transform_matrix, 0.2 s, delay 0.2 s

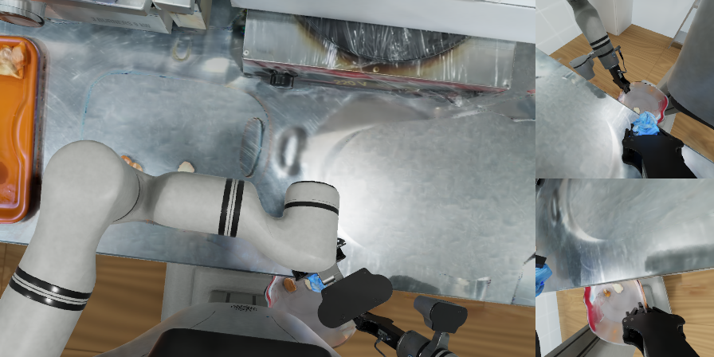R 10 -232 -62, 9 49 -87, -15 -86 -49, 4. L 121 -120 73, -34 -22 -92, -54 84 0, 37. Camera 278 15 808, -2 -4 -100, 12 -99 4
right matrix: 0.984 -0.154 0.087 0.010 -0.177 -0.856 0.485 -0.232 0.000 -0.493 -0.870 -0.062; gripper: 0.004
left matrix: -0.768 -0.544 -0.339 0.121 -0.499 0.839 -0.217 -0.120 0.403 0.002 -0.915 0.073; gripper: 0.037

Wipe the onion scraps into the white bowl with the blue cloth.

right matrix: 0.984 -0.155 0.087 0.010 -0.178 -0.857 0.484 -0.232 -0.001 -0.492 -0.871 -0.062; gripper: 0.000
left matrix: -0.676 -0.681 -0.282 0.163 -0.630 0.732 -0.258 -0.080 0.382 0.003 -0.924 0.072; gripper: 0.000
